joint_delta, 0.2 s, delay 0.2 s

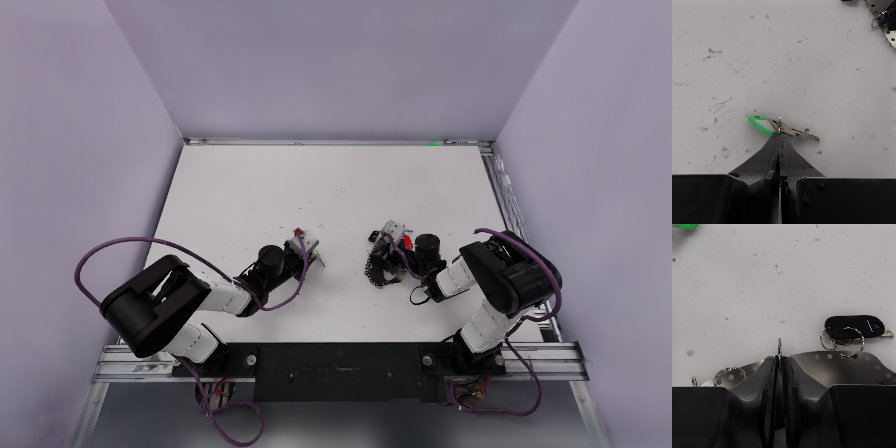R joints 21 100 16 58 -31 -12, 288 -106 22, 54 76 -37, 81 -59 -2, 2. L joints -40 88 16 51 3 2, 269 72 51, 68 -64 -37, -69 -72 -2, 2. Camera -110 11 854, 52 -1 -86, -1 -100 0

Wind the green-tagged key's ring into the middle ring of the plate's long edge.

R461478544401389433498 L536520652284663598498
